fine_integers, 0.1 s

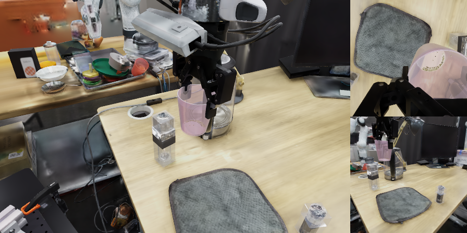R 433 -160 248, -1 2 -100, 20 98 2, 74. Camera 106 -415 511, 59 57 -57, 69 -72 0
43289,-16043,24783,-3066,-31125,-300,7358

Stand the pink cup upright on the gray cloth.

39878,-20729,18320,-2973,-31201,44,3391
